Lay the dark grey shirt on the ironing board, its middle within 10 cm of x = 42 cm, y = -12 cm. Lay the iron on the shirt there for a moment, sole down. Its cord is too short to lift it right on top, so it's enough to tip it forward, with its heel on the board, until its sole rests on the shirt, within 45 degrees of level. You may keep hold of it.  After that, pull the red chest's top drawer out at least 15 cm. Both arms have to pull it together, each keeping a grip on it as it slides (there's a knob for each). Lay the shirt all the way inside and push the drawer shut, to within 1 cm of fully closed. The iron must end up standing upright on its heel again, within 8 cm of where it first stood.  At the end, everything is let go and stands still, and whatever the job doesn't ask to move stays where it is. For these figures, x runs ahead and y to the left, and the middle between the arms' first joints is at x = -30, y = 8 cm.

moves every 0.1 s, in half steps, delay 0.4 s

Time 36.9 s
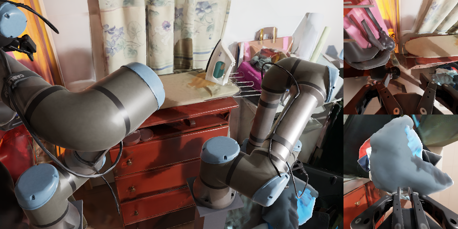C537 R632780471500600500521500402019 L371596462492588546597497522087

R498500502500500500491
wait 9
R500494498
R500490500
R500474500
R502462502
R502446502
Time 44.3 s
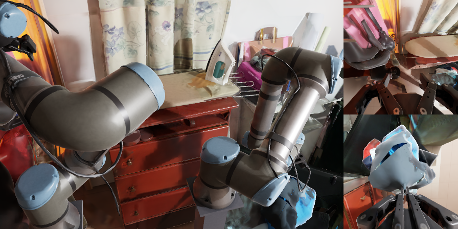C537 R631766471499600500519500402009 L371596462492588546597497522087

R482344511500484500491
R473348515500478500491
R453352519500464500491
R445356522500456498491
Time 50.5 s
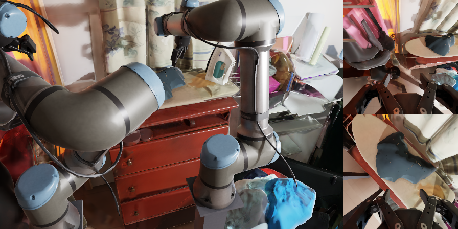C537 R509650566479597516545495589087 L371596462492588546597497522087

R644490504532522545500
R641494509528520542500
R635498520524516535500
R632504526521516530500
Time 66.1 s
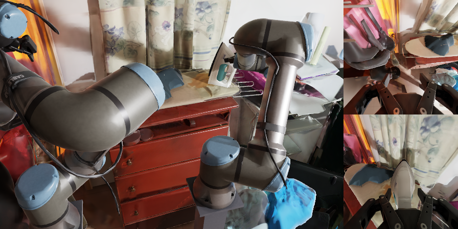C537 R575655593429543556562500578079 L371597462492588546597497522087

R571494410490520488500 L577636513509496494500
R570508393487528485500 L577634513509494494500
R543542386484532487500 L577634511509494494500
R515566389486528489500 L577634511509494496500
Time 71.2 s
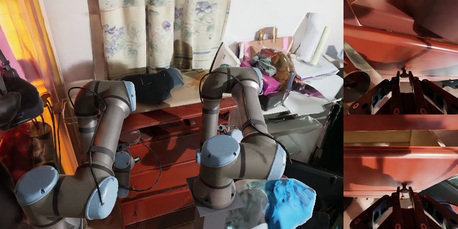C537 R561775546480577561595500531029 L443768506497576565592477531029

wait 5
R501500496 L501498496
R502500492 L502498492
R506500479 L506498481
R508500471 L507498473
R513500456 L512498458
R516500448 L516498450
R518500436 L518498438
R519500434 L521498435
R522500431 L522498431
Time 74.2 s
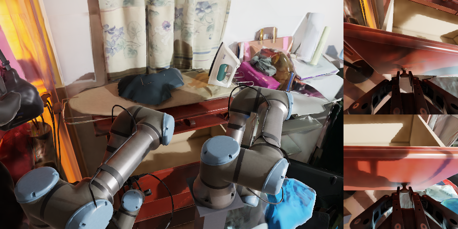C537 R579775493480577561595500531029 L460768453497576565593477531029

R510500459 L508496459
R503500474 L503496474
R501500482 L501496482
R498500491 L498496491
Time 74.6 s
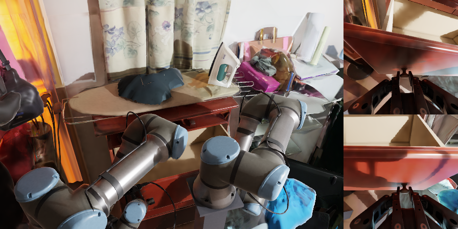C537 R582775481480577561595500531029 L464768442497576565592477531029

R497500495 L497496495
R496500499 L494496499
R496500499 L494496499
R496500499 L494496499
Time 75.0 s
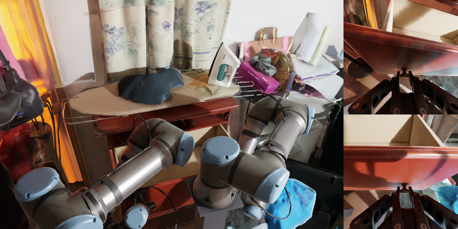C537 R584775477480577561595500531029 L466768437498576565592477530029

R496500499 L494496499
R496500499 L494496499
R496500499 L494496499
R496500499 L494496499
R496500499 L494496499
R496500499 L494496499
R496500499 L494496499
R496500499 L494496499
R496500499500500500540 L494496499
R496500499500500500540 L494496499
R496500499500500502540 L494496499
R498500498500500502540 L494496499
R500500500500500500537 L494496499
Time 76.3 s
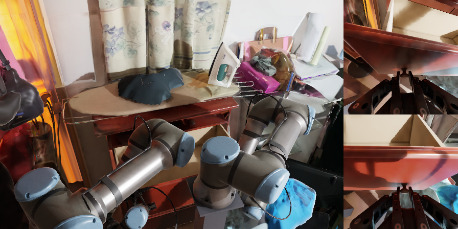C537 R584775476480577561595500531029 L466768437498576565592477530029

R500500500500500498524 L494496499
R500500500500500500512 L494496501
L494496501
L494496501
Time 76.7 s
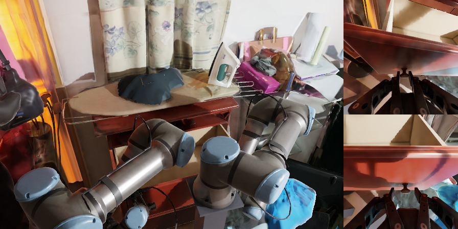C537 R583775476480577561595500531069 L466768437498576565592477530029

L494496501
L494496501
L494496501
L494496501
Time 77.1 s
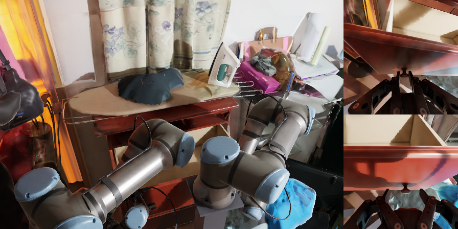C537 R583775476480577561595501531087 L466768437498576565592477530029

L494496501
R502494498498500498500 L494496501
R503488496 L494496501
R510460490489498496500 L494496501
R517436485481498494500 L494496501
R522400490467500492500 L494496501
R524386501461504488500 L494496501
R521366516454510487500 L494496501
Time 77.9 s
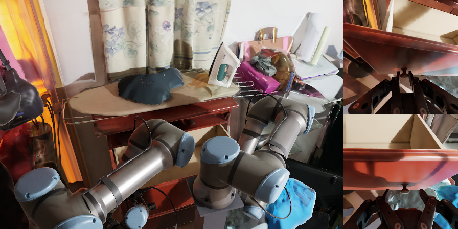C537 R584773476481578560595500531087 L466768437498576565592477530029

R522360525452514487500 L494496501
R505360538457524490500 L494496501
R491364545465530493500 L494496501
R467374557476542499500 L494496501
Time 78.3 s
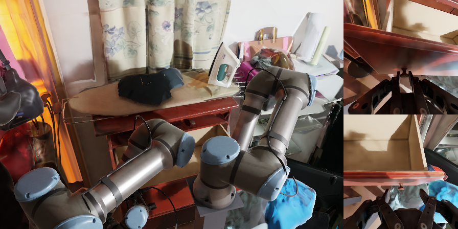C537 R588755475486589543595501530087 L466768437498576565592477530029

R453378566482548500500 L494496501
R439384574489556502500 L494496501
R434386577491558502500 L494496501
R432386576493562505500 L494496501
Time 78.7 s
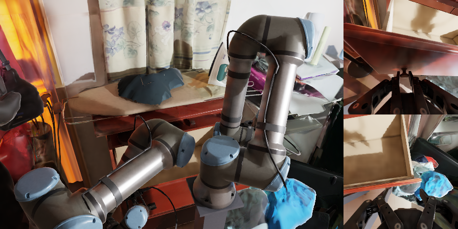C537 R587727483497598517599501512087 L466768437498576565592477530029

R432386576491562504500 L494496501
R432388576491560502500 L494496501
R430390578493560503500 L494496501
R426394579493558503500 L494496501
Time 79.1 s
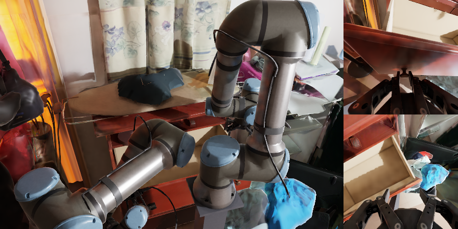C537 R576706497500599511597503475087 L466768437498576565592477530029

R424398579493558503500 L494496501
R417406580493556503500 L494496501
R415410581495556503500 L494496501
R409416582497554504500 L494496501
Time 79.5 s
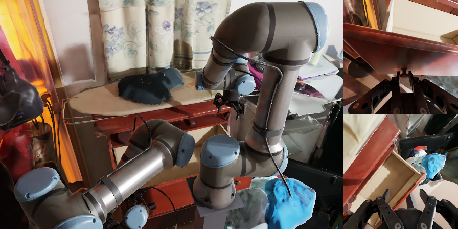C537 R564688509501600507583503444087 L466768437498576565592477530029

R404422583498552502500 L494496501
R398430584496552501500 L494496501
R398434586496550501500 L494496501
R394440585498550502500 L494496501
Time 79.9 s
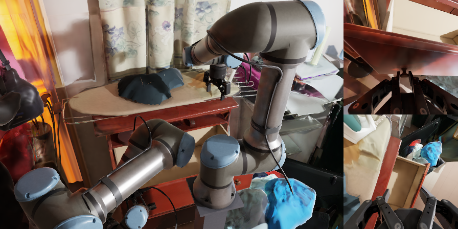C537 R549670524501600503558502418087 L466768437498576565592477530029

R390442585500548502500 L494496501
R389444586498550500500 L494496501
R389444586498548500500 L494496501
R389446588498550500500 L494496501
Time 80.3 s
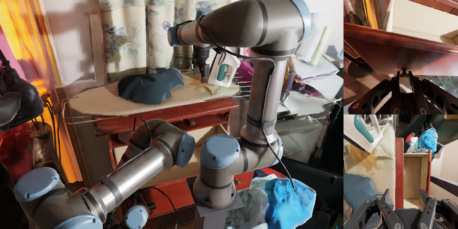C537 R531656540501600501528501404087 L466768437498576565592477530029

R389446586500548502500 L494496501
R401452579498544502500 L494496501
R413458569498538500500 L494496501
R440474545498526500500 L494496501
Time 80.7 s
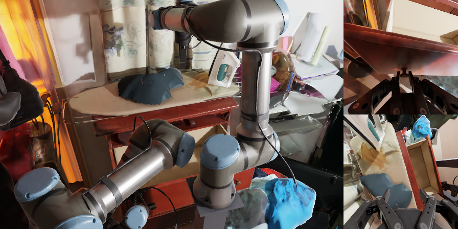C537 R510645556501600501497501400087 L466768437498576565592477530029

R461484531500518500500 L494496501
R486496511498508500500 L494496501
R493500505 L494496501
R498504500 L494496501
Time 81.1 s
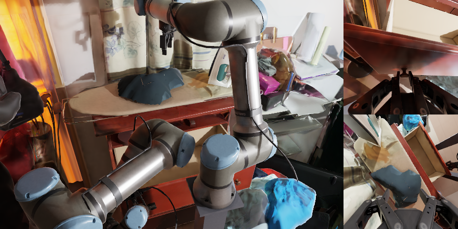C537 R491635572500600500469500405087 L466768437498576565592477530029

R498504500 L494496501
R500504500 L494496501
R500504500 L494496501
R500504500 L494496501
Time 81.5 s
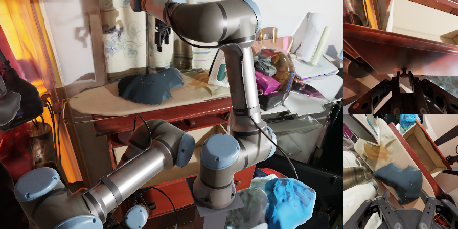C537 R489634573500600500465500406087 L466768437498576565592477530029

L494496501
L494496501
L494496501
L494496501
L494496501
L494496501
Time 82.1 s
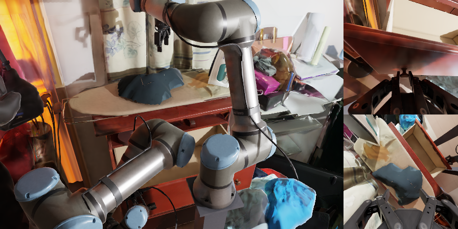C537 R489635573500600499465500406087 L466768437498576565592477530029

R500510500 L494496501
R498522500 L494496501
R494558501502498500478 L494496501
R487584502500498500478 L494496501
R485604501500498500460 L494496501
R485606501500500500476 L494496501
R490598500500500500479 L494496501
R492584498500500500494 L494496501
R496568499 L494496501
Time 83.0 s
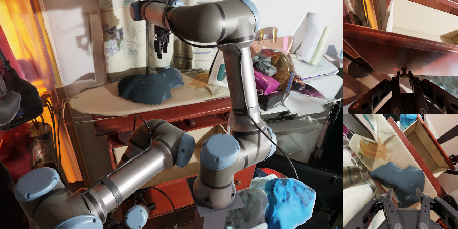C537 R488646573500600500466500406068 L466768437498576565592477530029

R498560498 L494496501
R500540500 L494496501
R500526498 L494496501
R500512500500500500460 L494496501
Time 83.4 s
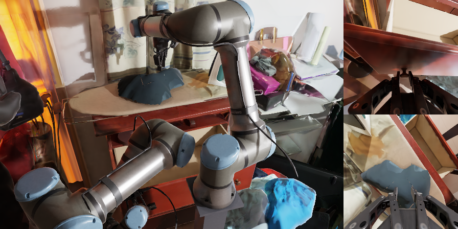C537 R486662574500600500466500406044 L466768437498576565592477530029

R500508498500500500460 L494496501
R500504498500500500460 L494496501
R500504498500500500474 L494496501
R500502498500500500489 L494496501
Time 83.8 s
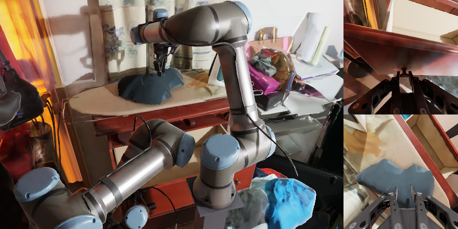C537 R486669574500600500466500406042 L466768437498576565592477530029

R500502498500500500491 L494496501
R500502498500500500491 L494496501
R500502498498500500491 L494496501
L494496501
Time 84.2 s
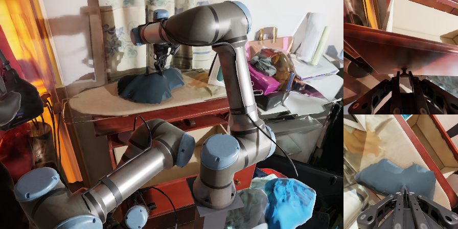C537 R486669574500600500466500406009 L466768437498576565592477530029

L494496501
L494496501
L494496501
L494496501
L494496501
L494496501
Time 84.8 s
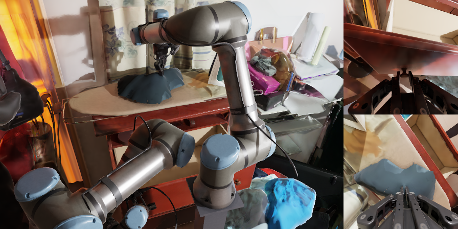C537 R486669574500600500466500406009 L466768437498576565592477530029

L494496501
L494496501
L494496501
L494496501
L494496501
L494496501
L494496501
L494496501
L494496501
L494496501
R500488498 L494496501
R500474498 L494496501
R500432500 L494496501
R500398502 L494496501
R500368500 L494496501
R503360496 L494496501
R514368478 L494496501
R524384462 L494496501
